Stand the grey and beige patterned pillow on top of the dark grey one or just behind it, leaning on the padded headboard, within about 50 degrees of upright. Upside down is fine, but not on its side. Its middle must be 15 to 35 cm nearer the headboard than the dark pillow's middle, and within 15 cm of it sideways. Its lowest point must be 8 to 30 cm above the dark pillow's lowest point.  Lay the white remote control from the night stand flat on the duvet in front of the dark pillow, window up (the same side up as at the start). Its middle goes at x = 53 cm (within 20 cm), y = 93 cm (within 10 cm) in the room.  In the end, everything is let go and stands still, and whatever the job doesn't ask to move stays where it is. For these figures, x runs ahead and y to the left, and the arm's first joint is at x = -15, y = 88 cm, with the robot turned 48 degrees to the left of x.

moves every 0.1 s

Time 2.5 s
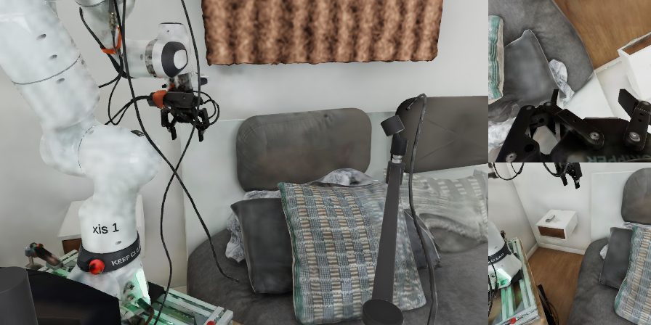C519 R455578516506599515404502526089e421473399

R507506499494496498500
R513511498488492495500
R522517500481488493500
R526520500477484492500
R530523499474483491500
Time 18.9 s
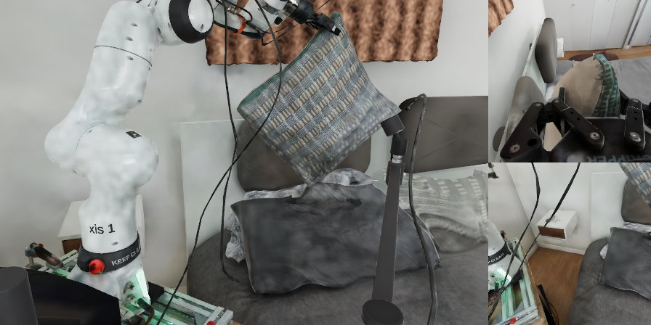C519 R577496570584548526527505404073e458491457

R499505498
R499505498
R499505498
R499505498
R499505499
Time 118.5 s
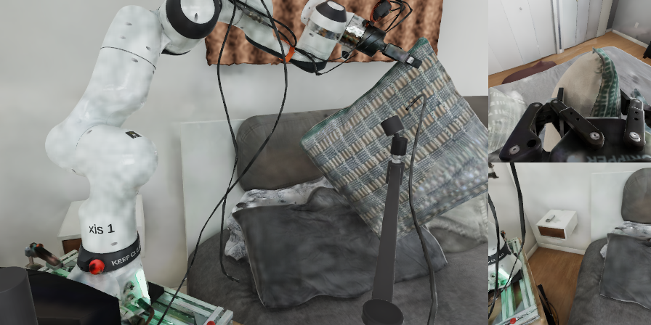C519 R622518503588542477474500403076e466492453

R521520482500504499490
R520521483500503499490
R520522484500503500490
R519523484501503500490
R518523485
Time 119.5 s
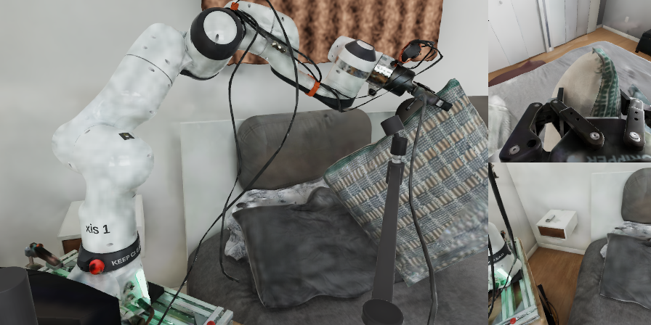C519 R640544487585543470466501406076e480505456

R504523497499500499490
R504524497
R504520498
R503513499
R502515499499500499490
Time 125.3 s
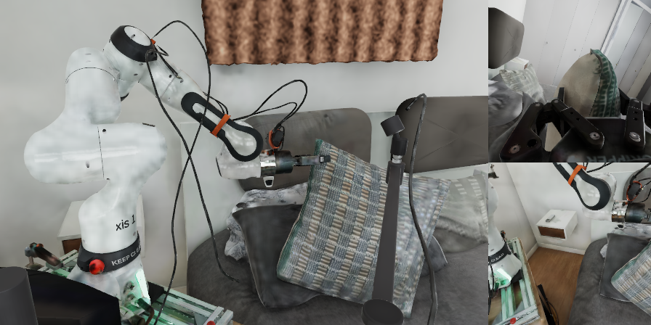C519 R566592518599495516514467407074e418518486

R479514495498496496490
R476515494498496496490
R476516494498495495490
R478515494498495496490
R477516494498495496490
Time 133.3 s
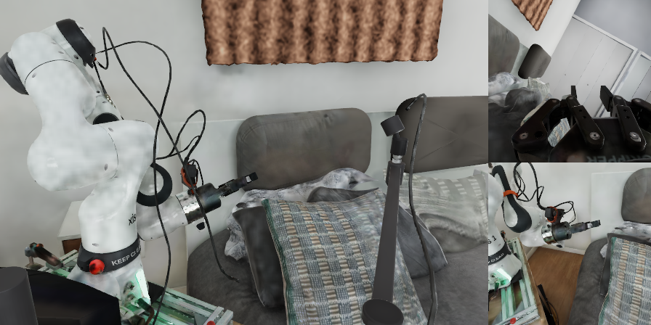C519 R506593486586475544528452417038e384510466

R500494499499500500485e518481498
R501502502500500500493e519491506
R502501500e517492505
Re516490502
Re516491502
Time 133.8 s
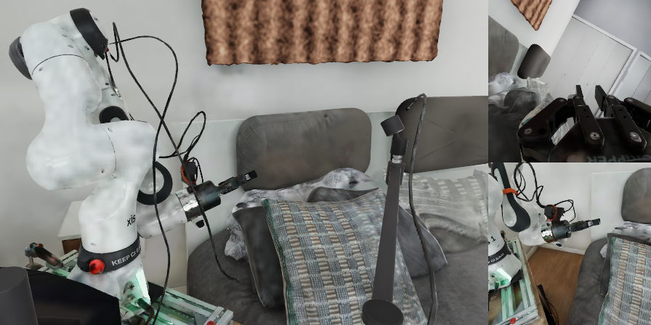C519 R506592486586475544528451417026e392503466

Re519491503
Re522489503
Re523489503
Re522490502
Re521491502
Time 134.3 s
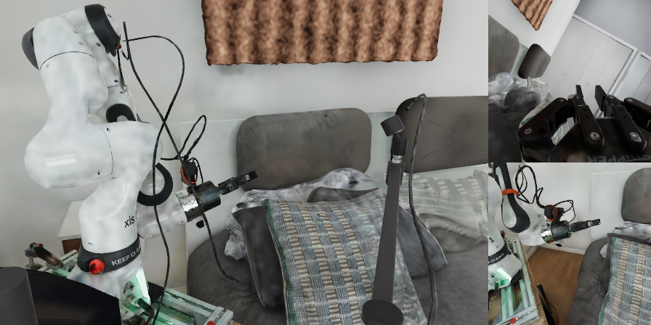C519 R507592486586475544528451417026e399500468

Re522491501
Re522491501
hold
hold
hold
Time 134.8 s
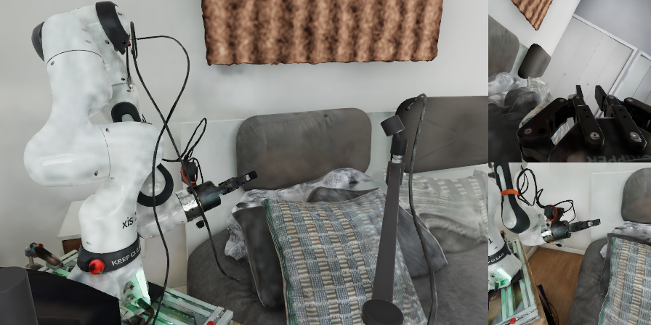C519 R507592486586475544528451417026e405498468

hold
hold
hold
R503499499502502501500e504497499
R512493495509507503500e511490494
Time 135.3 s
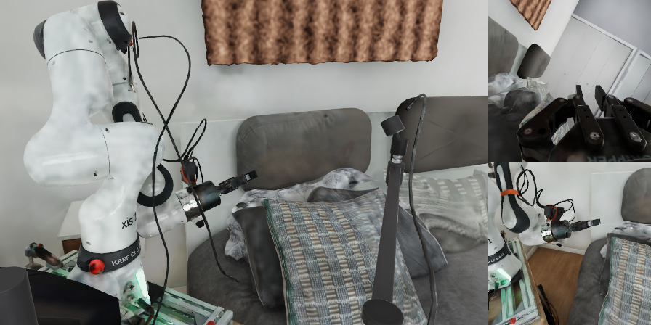C519 R507592485587474541527454415026e408496467

R524486489519515506500e521480486
R534482482528523509500e531472478
R539483473537529512500e539468469
R541488466544533513500e545467459
R541495460549536515500e549469450
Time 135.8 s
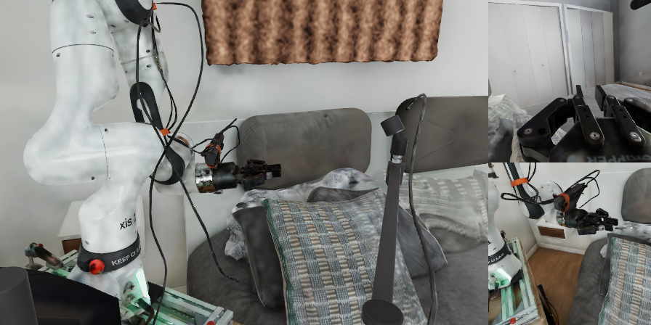C519 R527584471597488480482520404026e426482451

R539502458553539516500e551473439
R535510460557541516500e551480430
R532513465559543514500e549490425
R534515469560546512500e544499421
R534516474558545511500e541509420
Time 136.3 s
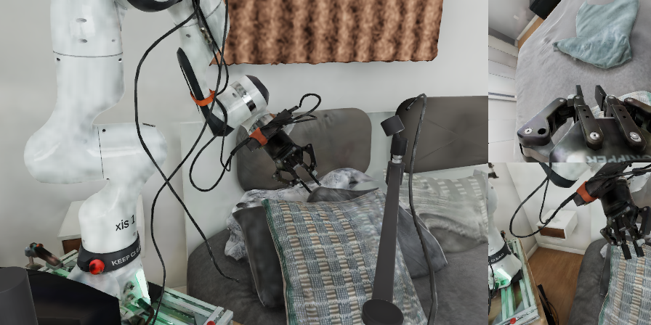C519 R546590452551564443424565505026e452476413

R535514476553544508500e534518423
R538511474549542507500e525524429
R538511471543539506500e519528437
R535510472535535505500e513528447
R528509475527529504500e510526460
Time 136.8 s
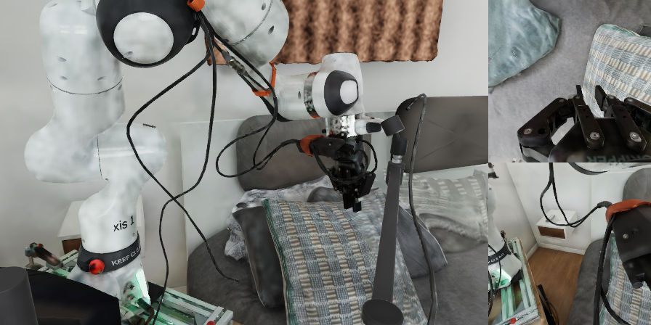C519 R565597436513599490459514590026e465488379

R522508481520521503500e506520472
R513504488511512501500e502511485
R507503493504505500500e501504495
R508503488503506500500e500503495
R507502490503502500500
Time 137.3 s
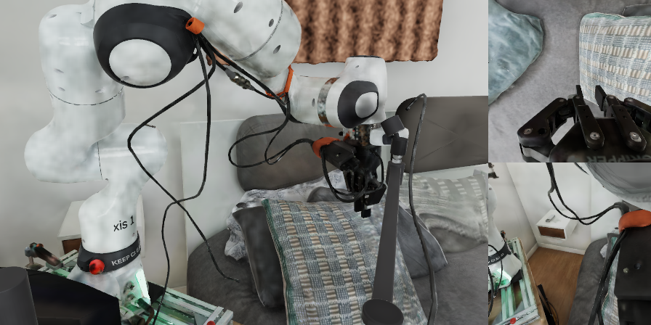C519 R569598435510600501472501596026e467492374

R505503489
R506502487e499503495
R506502489
R507502486e498502496
R507501488
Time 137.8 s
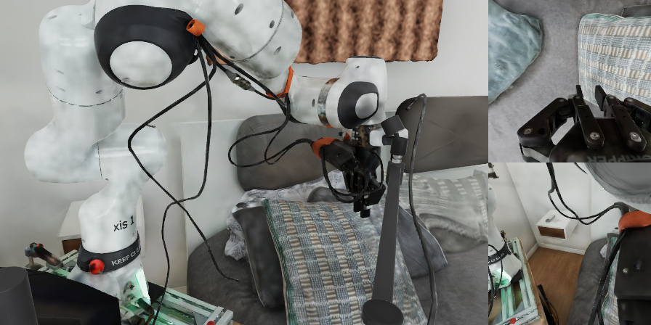C519 R569598435509600502472501596026e467493373

R506502487
R505502487
R510516487
R515530487
R500500500500500500500
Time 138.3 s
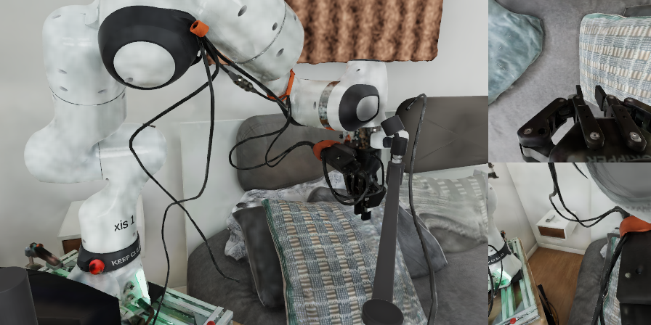C519 R570601435509600502471501596026e468493374

R500500500500500500500
R495489495
R500504498
R502503503
R502499500
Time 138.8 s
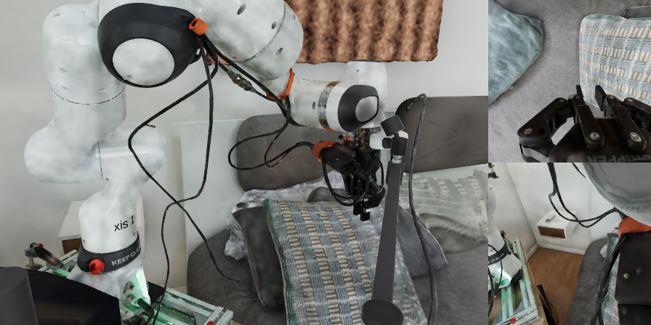C519 R569600435509600501471502596026e468493374

R502499500
hold
hold
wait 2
R500499512500500500474
R499497524501500500474
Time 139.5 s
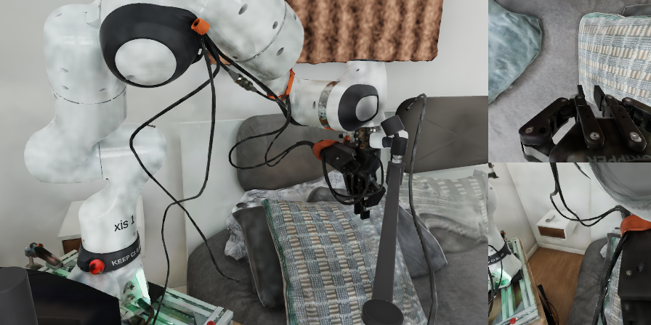C519 R569599438509600502472501596017e468493375

R498496532501501500478
R498495528501501500488
R498496524
R499497521
R499497517
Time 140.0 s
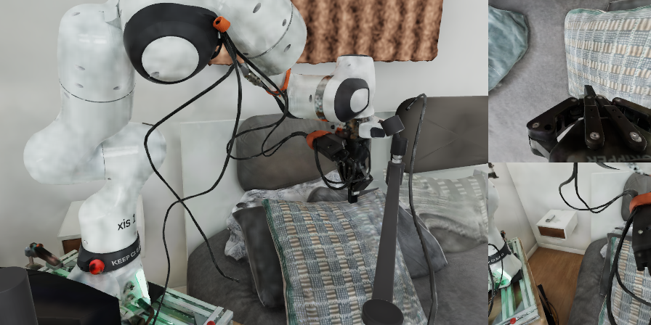C519 R568598452509600503472500596000e472492380

R499498509
R499499507
R499499507500501500500
R499499510
R499498508
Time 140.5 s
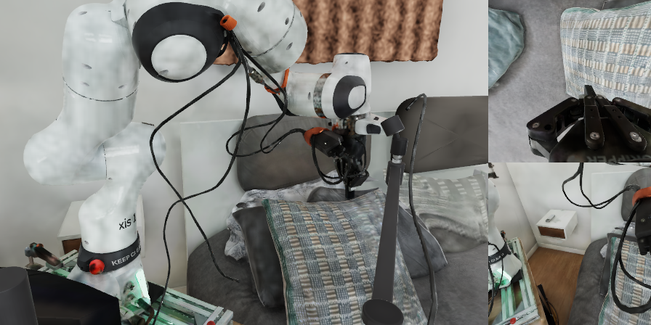C519 R568597456510599503473500596000e473492382

R500499506
R500499507
R499499508501500500500
R499499505
hold
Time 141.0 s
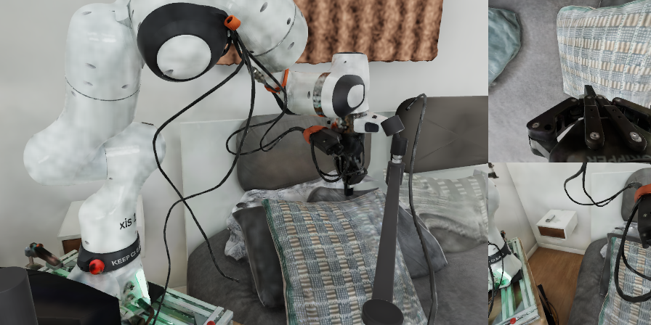C519 R568597459510599504473499596000e474492383

hold
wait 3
R498498502e498499500
R495493508501498500500e497498500
R491486517503496499500e494496500
R486479525504495499500e490494500
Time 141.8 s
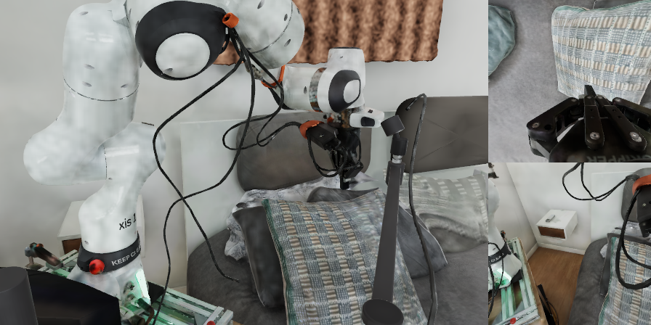C519 R566594463510599506470497595000e473491383

R481474530505493498500e488492500
R476469535505492498500e485490501
R470466539505491498500e482489501
R465464541505489498500e480488502
R459463543505488497500e477487503
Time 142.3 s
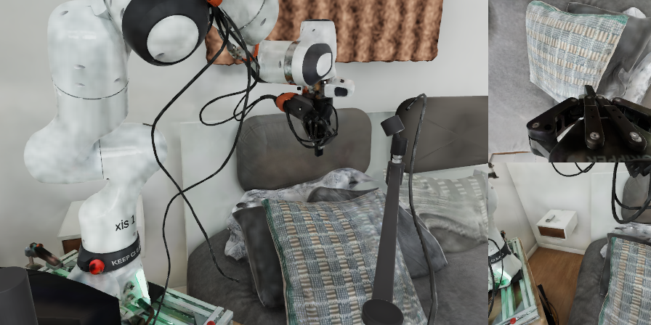C519 R552577483511598518454489588000e466487383

R454464542505487497500e474486503
R448467541504486497500e473487504
R444471539503486497500e472487505
R440476536502486497500e470487506
R438483533501485497500e469488508
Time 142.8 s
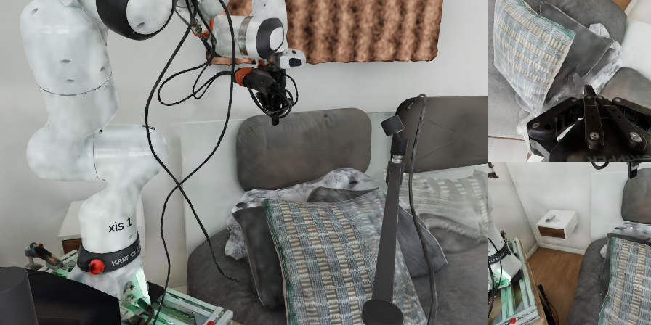C519 R522560505510595529432486572000e453480385

R438490530500485496500e469489509
R438497526499486497500e470490510
R438504521497487497500e470491511
R441509516496487497500e471492512
R444514513496488497500e472494512
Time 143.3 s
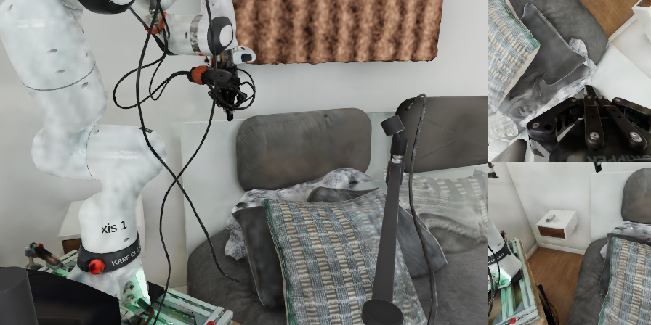C519 R485560517508596527413493548000e437476390

R449519509496489498500e474495512
R454522505495490499500e476496512
R459523502495491499500e478497512
R464522499495492499500e480498511
R470522497496493499500e483499509
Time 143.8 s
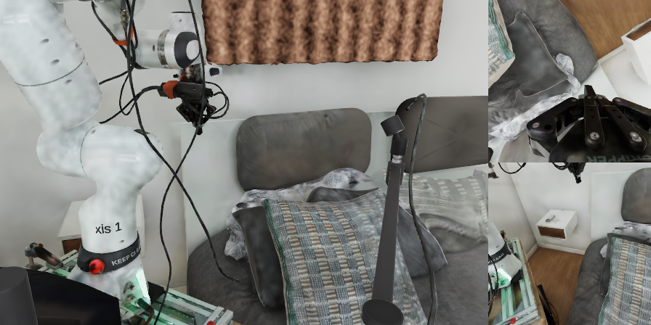C519 R462572518506598519405499532000e426474395

R476519497496494499500e486499508
R482516498497496499500e489499508
R487512498497497500500e492499506
R493507499e495500503
R498502500e498500501
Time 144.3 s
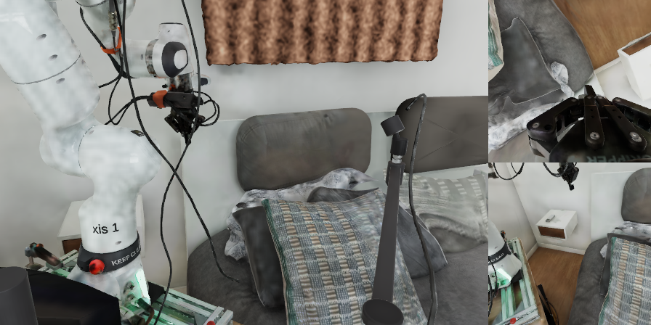C519 R455578516506599515404501526000e421474397

hold
hold
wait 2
R505499497
R510499493
R517499488
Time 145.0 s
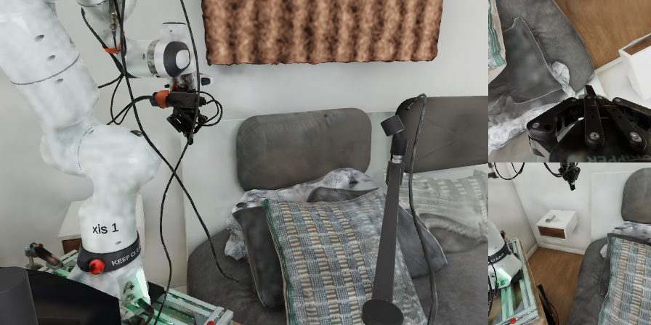C519 R457578515505599515404501527000e421474397

R520499485
R525500482
R529500480
R523500483500499499500
R523500484
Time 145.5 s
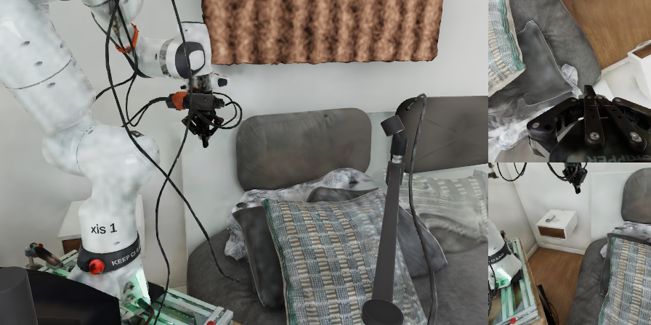C519 R470578507506599515403502526000e420475393

R525501482499498499500
R532501478
R519500486
R518501488
R523502484499498500500
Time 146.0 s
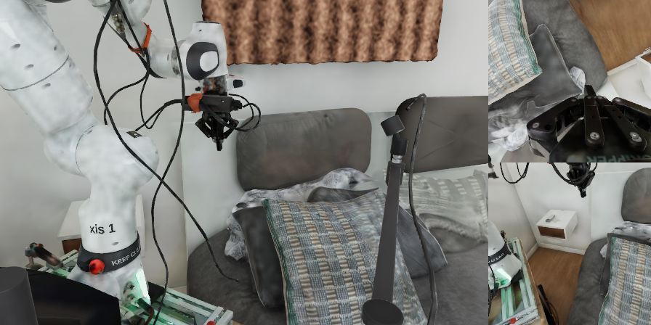C519 R483578499506599515403502524000e421475392

R533503478
R522502487
R520502489499498499500
R525503486499497499500
R534505480
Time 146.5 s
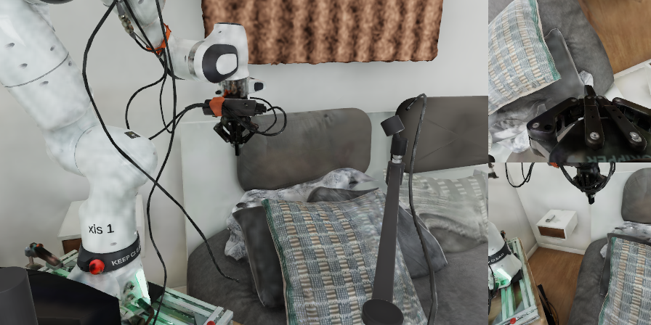C519 R497580491506599514402503521000e423474394

R522503488499498500500
R520504489
R525505485499497499500
R533507479499497499500
R522504488
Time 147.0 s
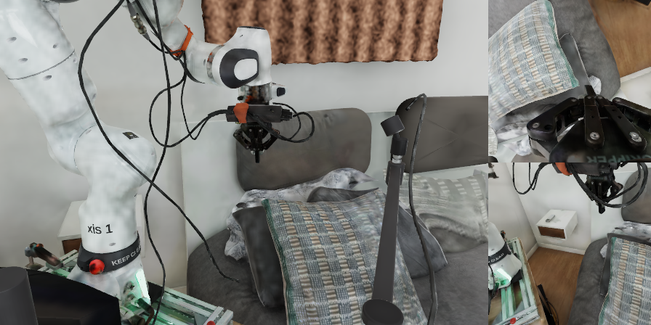C519 R510582483506599513402504517000e427473397

R520504490499498500500
R525506486498497500500
R533509480498497500500
R522506489
R520507490499497499500
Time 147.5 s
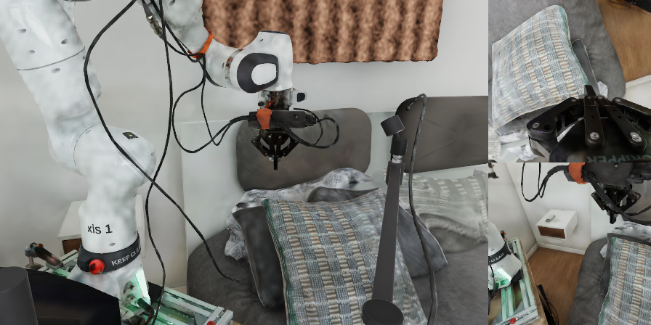C519 R522585477506599511401504513000e432472402

R524509487499496499500
R532511482499496500500
R521507489
R519507491500498500500
R523511487499497499500
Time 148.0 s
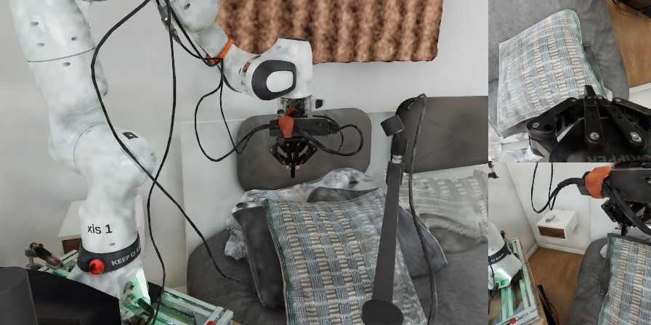C519 R534589470506599511400505507000e438472408

R532515482498496499500
R521510490499497500500
R519509492499497500500
R522512488499496500500
R530518483499496500500
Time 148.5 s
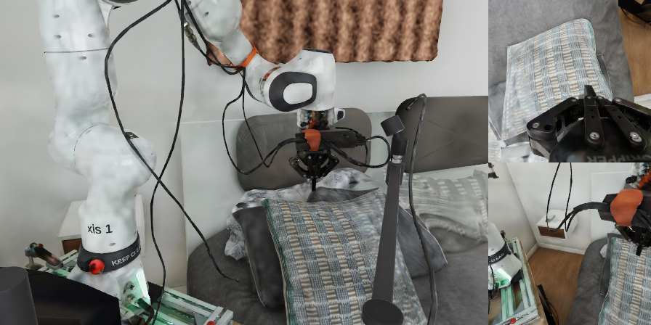C519 R545595464506599509400506501000e446473416

R520512491
R518512492499497499500
R521515488499496499500
R529522483498496499500
R520514490499497500500
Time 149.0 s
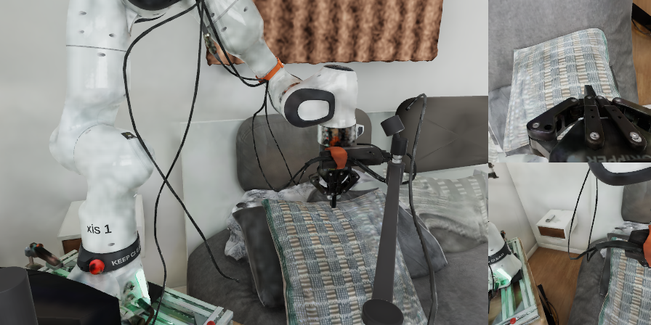C519 R559605457507600507400507494000e456478429

R517512493499497500500
R519517489499496500500
R526525484499496500500
R518518493499497499500
R515515495500497499500
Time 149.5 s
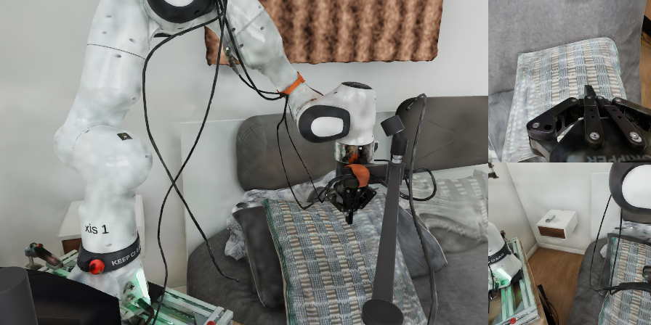C519 R568613452507600506401508487000e466484437

R516519491499496499500
R523529485498496500500
R517520492
R514517496500497500500
R514521492500496499500
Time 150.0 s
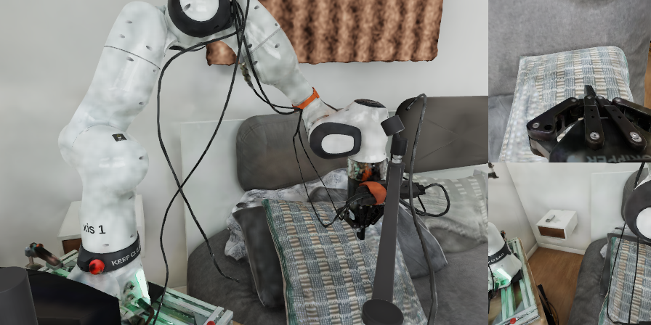C519 R576624448507600504402508481000e475492441

R519531487499496499500
R514522494
R512519497500498500500
R512523494500498500500
R515535489499498500500
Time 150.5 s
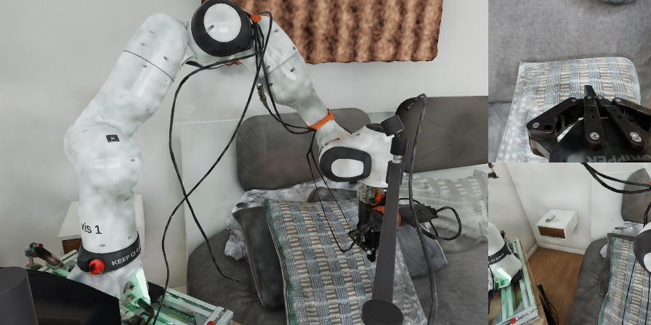C519 R583638443508600503403508477000e485501443

R512524494
R510519498500498499500
R509523496
R511536491499498500500
R509526495
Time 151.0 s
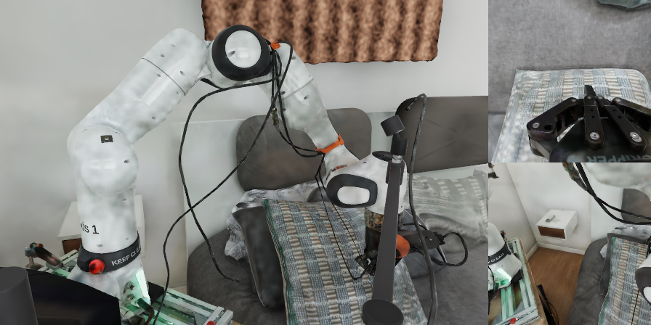C519 R587653440508600502404508473000e494513443

R509521499
R507524498
R508537493
R507526495
R506521499
